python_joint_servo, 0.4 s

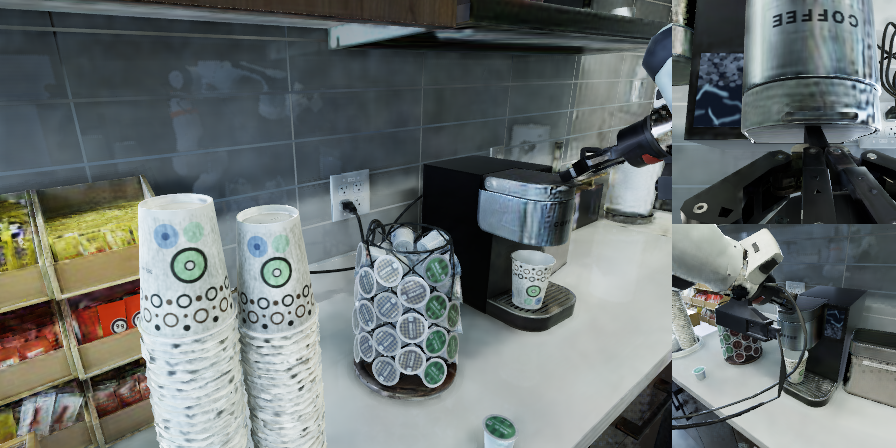R joints -20 -17 -12 -132 68 155 -86, 546 -297 340, 85 -2 -53, 2 100 0, 0. Camera 147 495 514, 80 -51 -32, -54 -84 -4
arm.servo_j([-0.342, -0.289, -0.209, -2.299, 1.180, 2.699, -1.493])
arm.gripper.move(0.000)

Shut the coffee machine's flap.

arm.servo_j([-0.340, -0.306, -0.210, -2.315, 1.177, 2.699, -1.492])
